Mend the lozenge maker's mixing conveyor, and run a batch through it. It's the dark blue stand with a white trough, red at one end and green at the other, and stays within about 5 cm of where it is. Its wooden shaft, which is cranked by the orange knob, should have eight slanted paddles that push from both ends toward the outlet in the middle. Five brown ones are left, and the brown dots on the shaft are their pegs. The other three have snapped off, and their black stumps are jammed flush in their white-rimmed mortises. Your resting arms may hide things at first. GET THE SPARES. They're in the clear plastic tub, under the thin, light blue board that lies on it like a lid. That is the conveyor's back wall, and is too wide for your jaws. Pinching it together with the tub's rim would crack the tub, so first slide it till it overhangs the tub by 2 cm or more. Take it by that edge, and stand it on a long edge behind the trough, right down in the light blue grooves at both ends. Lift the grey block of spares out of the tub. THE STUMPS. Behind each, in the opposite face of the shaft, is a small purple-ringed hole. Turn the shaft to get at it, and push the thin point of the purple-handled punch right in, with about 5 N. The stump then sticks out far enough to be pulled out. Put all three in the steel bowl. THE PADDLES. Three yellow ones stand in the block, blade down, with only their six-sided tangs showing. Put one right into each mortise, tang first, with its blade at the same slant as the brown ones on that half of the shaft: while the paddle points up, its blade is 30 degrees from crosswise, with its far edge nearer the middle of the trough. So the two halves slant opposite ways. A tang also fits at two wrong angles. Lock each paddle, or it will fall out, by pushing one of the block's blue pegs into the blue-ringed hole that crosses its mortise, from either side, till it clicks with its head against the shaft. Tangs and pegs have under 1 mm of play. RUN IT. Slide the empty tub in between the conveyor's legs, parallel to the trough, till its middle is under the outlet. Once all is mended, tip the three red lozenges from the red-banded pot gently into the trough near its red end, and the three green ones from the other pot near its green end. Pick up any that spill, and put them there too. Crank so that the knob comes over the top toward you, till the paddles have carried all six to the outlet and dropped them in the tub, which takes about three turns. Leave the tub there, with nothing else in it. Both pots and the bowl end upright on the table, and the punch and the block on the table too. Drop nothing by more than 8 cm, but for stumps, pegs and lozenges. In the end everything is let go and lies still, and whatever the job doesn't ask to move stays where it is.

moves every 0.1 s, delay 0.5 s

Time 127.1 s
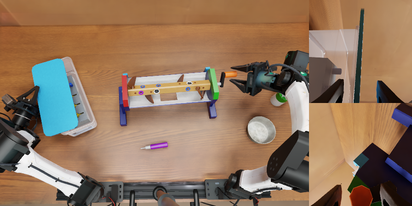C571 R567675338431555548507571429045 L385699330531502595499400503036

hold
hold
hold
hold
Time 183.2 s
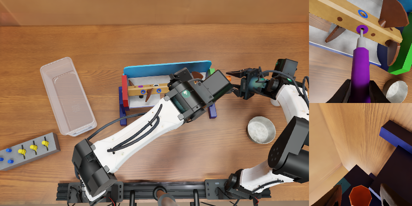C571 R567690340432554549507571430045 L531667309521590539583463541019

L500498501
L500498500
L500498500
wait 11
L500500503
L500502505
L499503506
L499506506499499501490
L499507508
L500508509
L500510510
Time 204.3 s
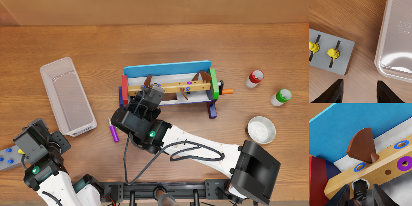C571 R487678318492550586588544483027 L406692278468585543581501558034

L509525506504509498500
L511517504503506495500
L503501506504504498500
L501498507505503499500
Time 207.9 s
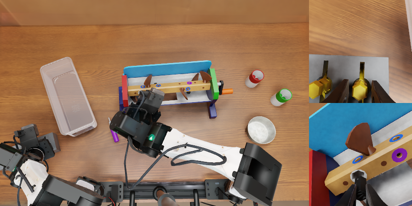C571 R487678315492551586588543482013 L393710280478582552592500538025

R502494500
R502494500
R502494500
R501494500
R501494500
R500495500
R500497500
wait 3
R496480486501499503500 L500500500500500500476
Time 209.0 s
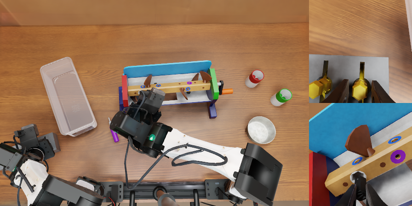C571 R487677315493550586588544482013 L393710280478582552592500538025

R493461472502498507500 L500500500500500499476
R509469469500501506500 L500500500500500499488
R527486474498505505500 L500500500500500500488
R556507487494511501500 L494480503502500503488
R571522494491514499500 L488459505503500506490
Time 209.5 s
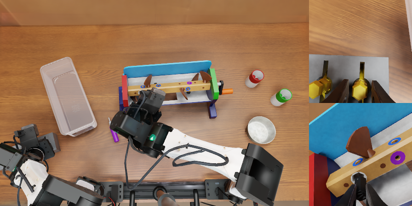C571 R488677315493551586589543482013 L393710280478582552592500538019

R577524496489515499500 L487449506504500507490
R577524496488515500500 L485445508506500509490
R574525493487514500500 L491457506504499506490
R573527491486513499500 L498471502502499501490
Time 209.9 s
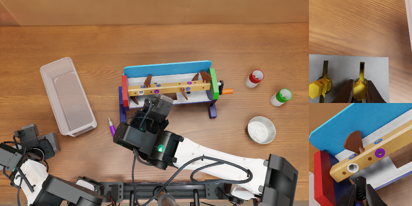C571 R495669305494552585588543480013 L393710280478583552592500538013

R573528491486513499500 L498481501
R573528490485512498500 L494484503503499503490
R572527490485510497500 L491483504503499505490
R571527490484508496500 L491483505503499505490
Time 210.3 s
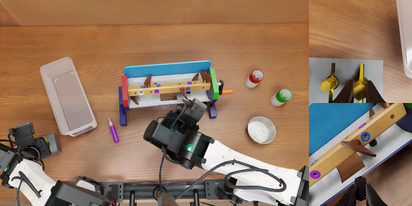C571 R522674304511560579585537461013 L394702280480583551593499537013

R571527489483506495500 L491483505504499505490
R569527490482505494500 L491483504504499505490
R568530491480503495500 L493486504503499504490
R568533491478501495500 L496492503
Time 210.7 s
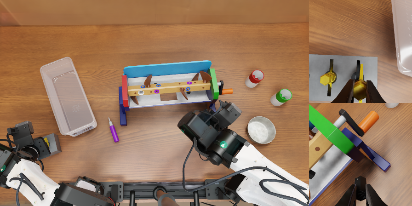C571 R550680302526568569574532441013 L396700279483585550593497537013

R564533491478500497500 L498496502
R560533492478498498500
R537545496483495500500
R516558499488492502500
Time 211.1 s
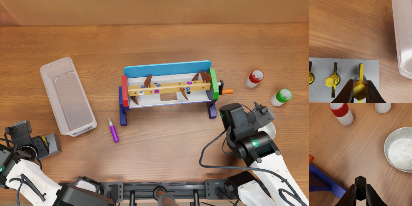C571 R579685299542573554560523423013 L394697280480583551593499538013

R499548498490491504500
R495530496492493504500
R495513500496495503500
R496510501497496503500
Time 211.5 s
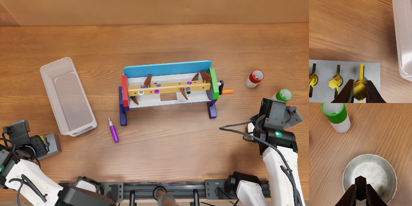C571 R604692297552578535548507413013 L393696280479583552592500538013

R496511500497497503500
R496510500497497503500
R497509499498498503500
R498505500
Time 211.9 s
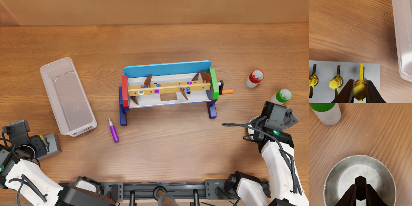C571 R607703296551580532552501415013 L393696280479583552592500538013

R499503500
hold
hold
hold
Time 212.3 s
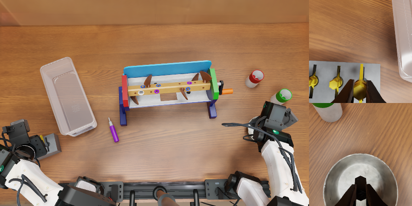C571 R606705296549581532554500416013 L393696280479582552592500538013

hold
R497514500500499500500 L520483508502501492490
R493527500 L540466515504502484490
R493525497498498500528 L552452522506502480490
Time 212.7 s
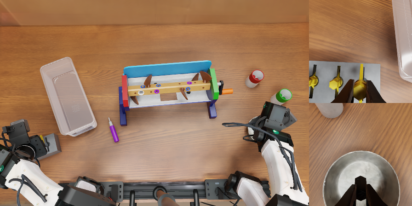C571 R606706296547582532555501416013 L393696280479582552592500538013

R494513497497499500528 L553449525508501478490
R499500501500501500515 L555451524508499476490
R502498501 L556452523507498474490
R499467509506498498500 L560451523505498471490
R495437518510494497500 L563452523503498468490
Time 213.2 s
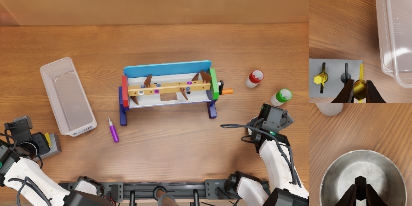C571 R606711296547582532555501416019 L402689282489584553593490535013

R479430527517480496500 L565458521499498467490
R464439531520466495500 L565464519495498465490
R450456524517457495500 L565470515490498466490
R446463524515454495500 L566474512486498466490
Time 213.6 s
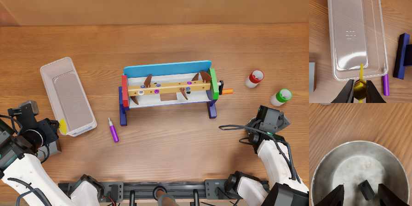C571 R604713294546584529556498417040 L422669292512579560589464529013

R445468523514453494500 L566480508483499468490
R444467523515452494500 L565485505480500468490
R446468517516453492500 L565497501474501470490
R446468512517454491500 L566506497469503471490
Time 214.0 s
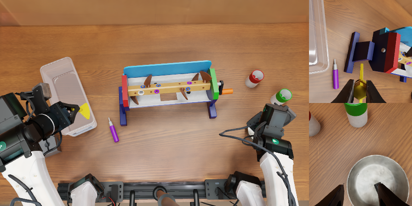C571 R599695301542574552570509430040 L442655298534572561578442524013

R446467505519455489500 L571511494465505471490
R445467500521455488500 L575514491463506470490
R445466493523456487500 L577506487463508469490
R444467487524456486500 L575499483462509469490
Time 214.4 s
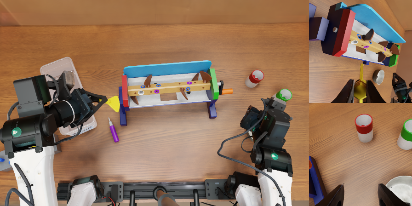C571 R585683308518560578594513468040 L464647301558564550559425528013

R444466480527456485500 L548502485468506479490
R445466474528457484500 L521513486471502490490
R443467466530457483495 L505520494479499498490
R442467460532457483495 L502521498486499500490
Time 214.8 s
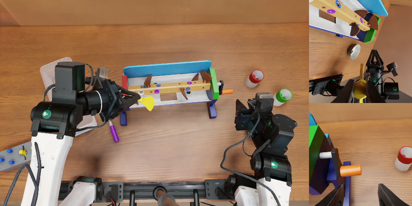C571 R569671311483539590598502518040 L493644301583549526537416540013

R445462456534459483495 L501521499490500501490
R447456454536460482500 L501522500491500502490
R450461454534461483500 L501517500494500502490
R453464456532462484500 L501511500496500501490
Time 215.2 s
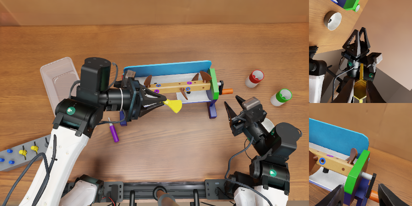C571 R557661306455520587585480548039 L504639298592536513525418552013

R456475467525469488500 L500505499
R458486478518476491500 L500502500
R463493494510487495500
R468492508507497497500
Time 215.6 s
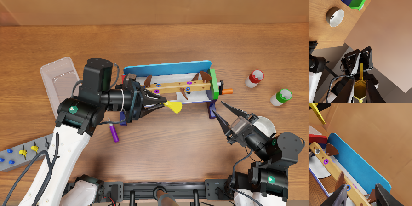C571 R540648295424501565552442562033 L505643298592537511524423560013

R481490512505503499500
R493488511504506500500
R500485507504505500500
R500485502504503501500
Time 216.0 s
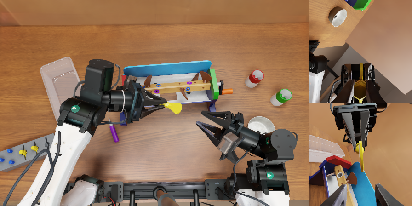C571 R528645287408499540528427562033 L505644298592538510524424561013

R499485500504501501500
R499486499503501501500
R499488499
R499493499
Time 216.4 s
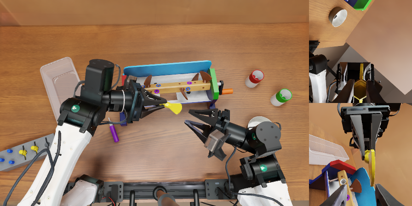C571 R521646289408501538525425561033 L505644298592538510524424561013

R499497499
R500498499
hold
hold
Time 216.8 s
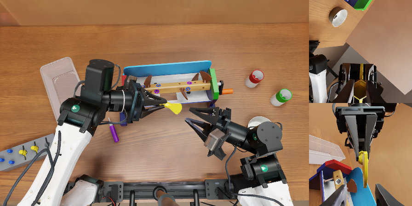C571 R521643289408499540526423558033 L505644298592538510524425561013

hold
hold
R493501502
R488500504500499499500
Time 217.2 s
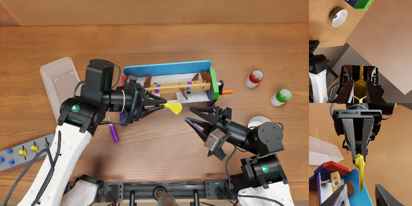C571 R521643289408499540526423558033 L505644298592538510524425561013

R486500507
R492499508
R493499508501502500485
R493499506502501500485
R492500506501501500493
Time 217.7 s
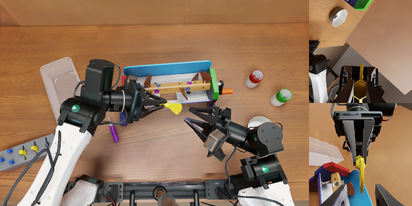C571 R519643289408499538525423559033 L505644298592538510524425561013

R492500507
R492499507
R494499506
R496499504
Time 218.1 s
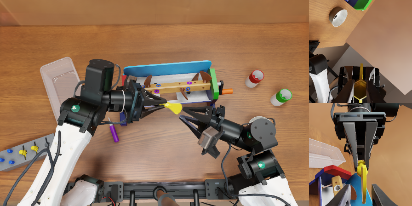C571 R516642290407499538525423559019 L505644298592538510524425561013

R498499503
R499499503
R499498502
R499499501
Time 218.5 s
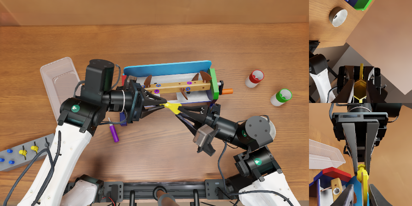C571 R514643291407500538524423560019 L505644298592538510524425561013

hold
hold
hold
hold
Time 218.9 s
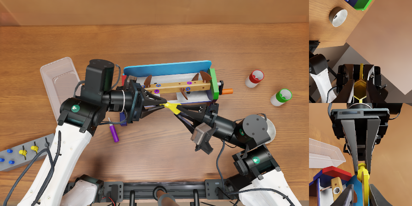C571 R513643292408500539525424560019 L505644298592538510524425561013

R500500500500500499482
R500500500500500499482
hold
hold
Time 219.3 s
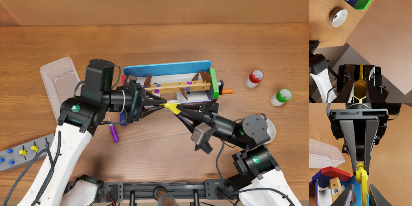C571 R513643293408500539525423559019 L505644298592538510524425561013

hold
hold
hold
hold
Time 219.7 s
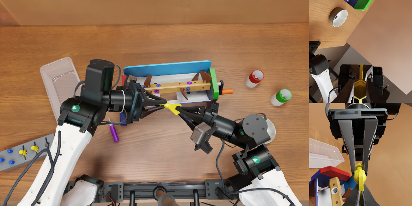C571 R513643293408500539525423559003 L505644297592538510525424560013

L500500500499500500524
L500500500499500500524
L500500500500500500518
hold
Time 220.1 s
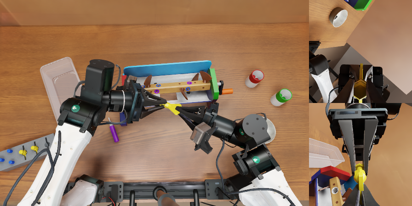C571 R513643293408501539525423559003 L505644297592538510525424560013

hold
hold
hold
hold
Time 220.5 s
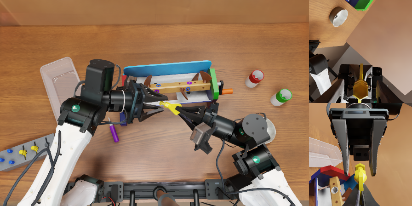C571 R513643293408501539524423558003 L505644298592538510524425562035

L485487501504500500500
L470475502505499499500
R507505499497502501498 L458473506508496502500
R513510498495503501498 L454478508512495506500
R506510506485508503498 L444498511511490516500
R496512516474512505498 L433512518511484525500
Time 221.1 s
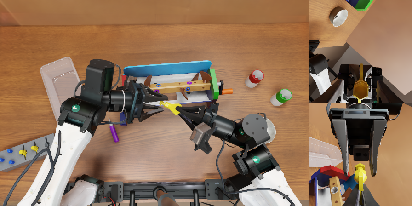C571 R513643293408501539524422558003 L504645297592539509525426563036

R489514527464518507498 L424520520512480533500
R489510535461524509498 L420522518511478538500
R492509540458529510498 L420530513505480538500
R494511542456532510498 L420537507500481537500
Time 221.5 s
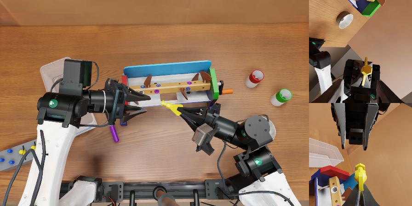C571 R515642292409501541526425560003 L488642296588545514524432569036

R493510540456535512498 L419537503497484534500
R491510537456537513498 L418539499494487532500
R491511530460538515498 L417539493493492529500
R492510524464539516498 L417540488492497528500
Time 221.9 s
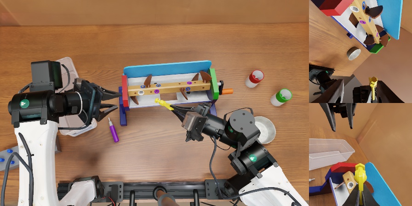C571 R508648298415517550538455581003 L466650301565568534529437572036

R492511514470540517498 L416537482491502526500
R492510508476541517498 L416534478491507524500
R493511498482542516498 L412529475491512524500
R494511493488544516498 L409522473492517524500
